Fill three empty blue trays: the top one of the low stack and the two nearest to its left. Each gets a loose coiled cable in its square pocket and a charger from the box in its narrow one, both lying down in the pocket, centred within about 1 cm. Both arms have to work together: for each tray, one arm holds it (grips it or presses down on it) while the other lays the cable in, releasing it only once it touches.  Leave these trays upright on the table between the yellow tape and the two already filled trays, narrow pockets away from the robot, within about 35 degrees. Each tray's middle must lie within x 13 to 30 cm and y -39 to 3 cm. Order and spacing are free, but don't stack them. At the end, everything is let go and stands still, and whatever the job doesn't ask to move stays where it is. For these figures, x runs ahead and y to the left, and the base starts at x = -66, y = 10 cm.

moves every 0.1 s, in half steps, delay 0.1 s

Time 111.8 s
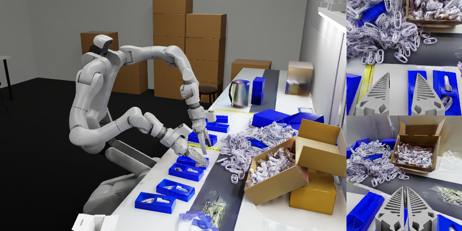C520 R537690594579560492490500401009e396662604 L553696643530595489466499406084e497571718 E500527

R492486620502524500500 L601508585497498493490
R493484625502528500500 L595508582497498493490
R494494611502528500500 L573506562499498494490
R496508598504526501500 L553504543499498496490
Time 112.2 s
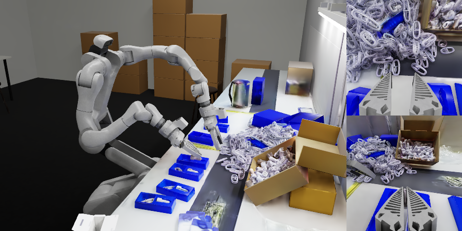C520 R534691616576562480475500403001e398666625 L568698655534593487467499406069e499572724 E500527

R500518565504518501500 L526502521500498498490
R500522543503512504500e497486580 L510504512502498500490
R498514513500508502496e496488556 L501504506502500500490
R497508517 L501504504500500500490
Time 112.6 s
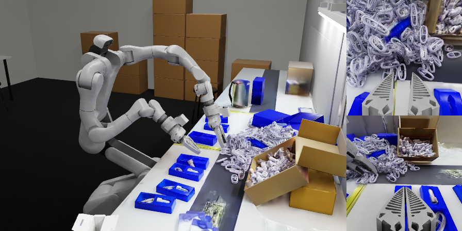C520 R534694626573563474465501406000e398665641 L571697657535593487467499406051e499572725 E500527

L500504502500500500492
L502504502
R501498496 L500502502
R501498496500500500505
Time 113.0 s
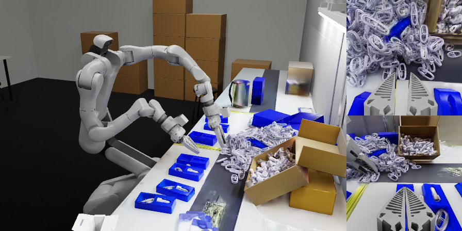C520 R534694626573563474465501406000e398665643 L571698658535593487467499406046e499572725 E500527

hold
hold
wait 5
R485504495500502502500
R470508489
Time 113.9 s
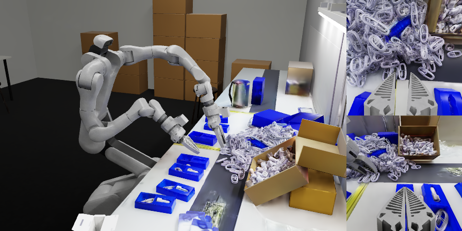C520 R534694625573563474465501406000e396664643 L571698658535593487467499406046e499572725 E500527

R446516482501504506500
R428522475502506510500e451486540
R423524478504506509500e446480547
R422526484506506509500
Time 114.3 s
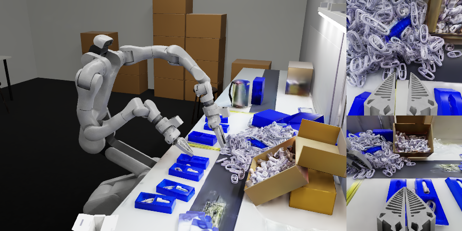C520 R522696620569566472462501408000e390663646 L571698658535593487467499406046e499572725 E500527

R436522486503504507500
R451518489503502506500
R475510497e485492515
R491506504e497494515
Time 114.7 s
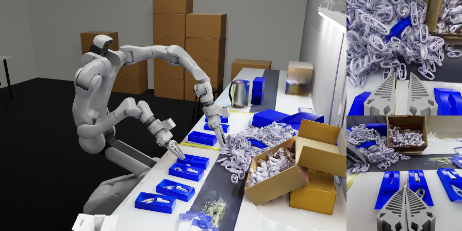C520 R513699617566569472460501409000e383661650 L571698658535593487467499406046e499572725 E500527

R497504505
R496502503
R498502502
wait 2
R502514502
R505528503
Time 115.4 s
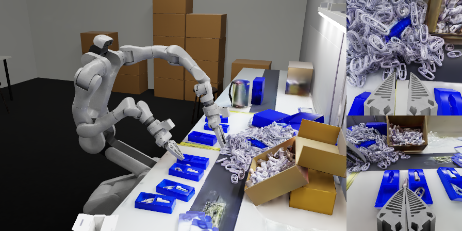C520 R513701618566569472460502408000e382661650 L571698658535593487467499406046e499572725 E500527

R508532500
R510532498500500502500e504502499
R517520493e517502505
R522506490
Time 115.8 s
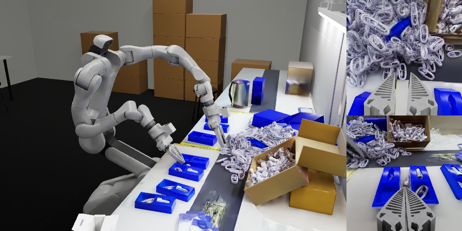C520 R513707618565571472460501408000e382661650 L571698658535593487467499406046e499572725 E500527

R530496488
R534492485
R541490482
R549490481
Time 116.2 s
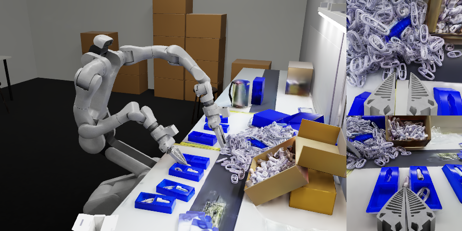C520 R518708615565571472460501408000e387662650 L571698658535593487467499406046e499572725 E500527

R554490482
R556488483
R556488481
R556488481
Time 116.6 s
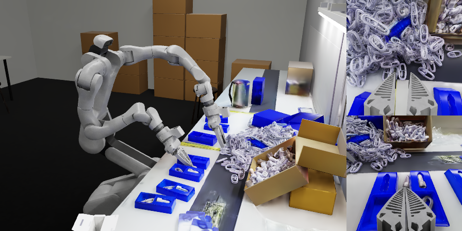C520 R527708611565571472460500409000e397663648 L571698658535593487467499406046e499572725 E500527

R556488481
R556488483
R552486484
R550486484
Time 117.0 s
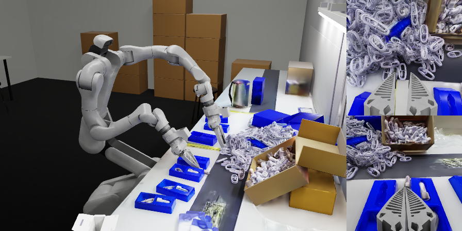C520 R534708608565571472460500409000e404663646 L571698658535593487467499406046e499572725 E500527

R533470492
R516454499e528496499
R524450489496510491533e518496507
R538456475493520487533
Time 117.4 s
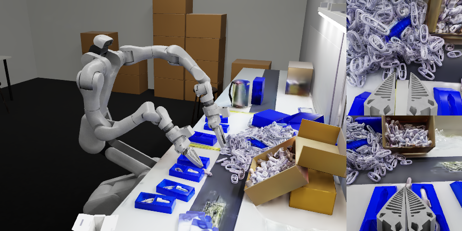C520 R537703606565570470458500409012e409663646 L571698658535593487467499406046e499572725 E500527

R539466478495520487521
R535474481495518487500
R524482487497510493500
R515486493
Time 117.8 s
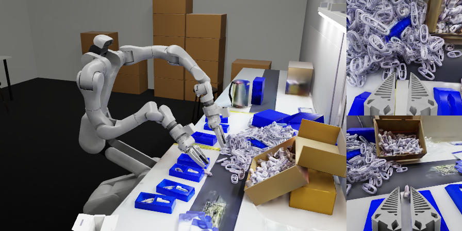C520 R542700603565565461448501415033e410662649 L571698658535593487467499406046e499572725 E500527

R511486494
R509490494
R507490495
R507490495
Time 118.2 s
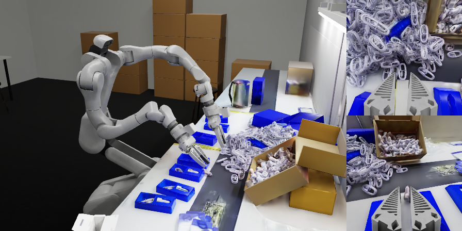C520 R543699603566564461448501415033e411661649 L571698658535593487467499406046e499572725 E500527

R505492495
R503494495
R502498498
hold
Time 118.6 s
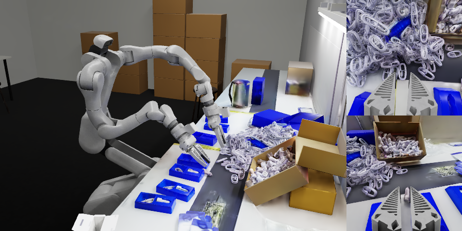C520 R543698603566564460448501415033e412661649 L571698658535593487467499406046e499572725 E500527

hold
R508508488503502504500
R516518479505506507500
R523524479508506509500
R526526485510506508500
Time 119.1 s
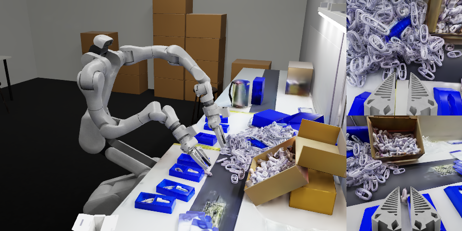C520 R545703597560568459444500417033e417660649 L571698658535593487467499406046e499572725 E500527

R517520495507502505500
R511514506
R503518507
R503518506
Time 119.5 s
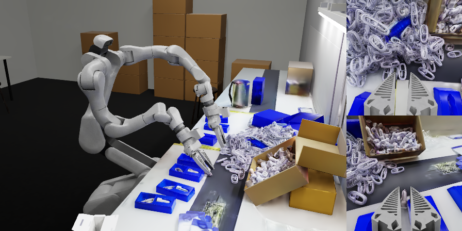C520 R547705596559570460443501418033e422659649 L571698658535593487467499406046e499572725 E500527

R501518506
R498520509
R498516509
R495514507
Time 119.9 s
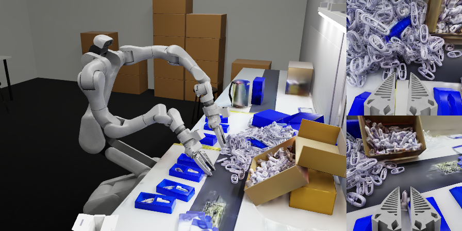C520 R548706596560570460443502418033e421659648 L571698658535593487467499406046e499572725 E500527

R493512507500500500495
R493512507500500500495
R493514505500498502490
R494508503500500502490
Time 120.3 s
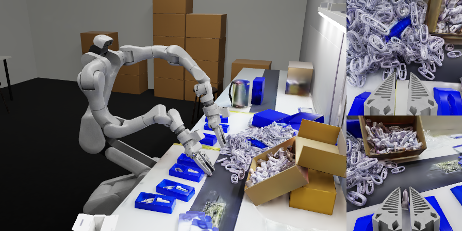C520 R548707597560569460443502418024e421659648 L571698658535593487467499406046e499572725 E500527

R496506503500500502490
R498504502500500500492
R498502502500500500493
R498502502500500500494
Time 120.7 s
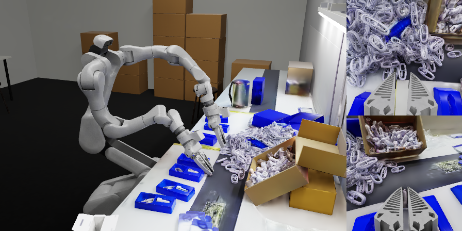C520 R548707597560570460443502418014e420659648 L571698658535593487467499406046e499572725 E500527

R498502500500500500495
R498502500500500500505
hold
hold
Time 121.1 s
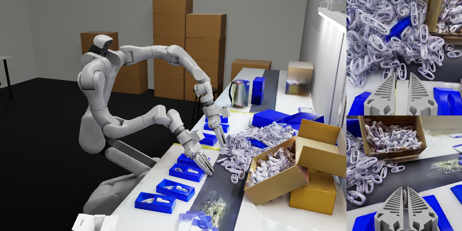C520 R548707597560569460443502418014e420659648 L571698658535593487467499406046e499572725 E500527

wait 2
R500484502
R502466502
R505446505
R513428506
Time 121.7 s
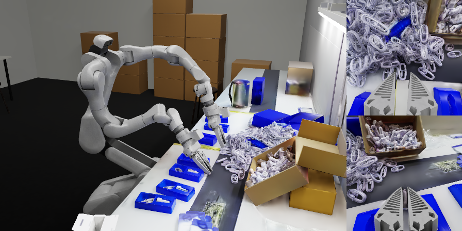C520 R546704597558570460443500418014e420659649 L571698658535593487467499406046e499572725 E500527

R501434536501490494500
R486446566499480492500
R467470584497476493500
R457486583497476494500
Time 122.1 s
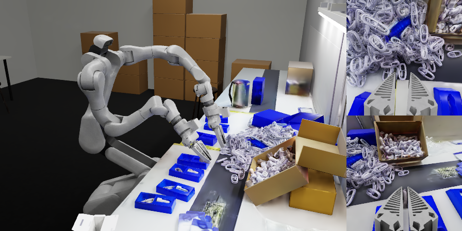C520 R543692610567566466454502411014e414659651 L571698658535593487467499406046e499572725 E500527

R454498582497478496500
R454504582497480496500
R465512562500486498500
R473514542502492500500e457498510
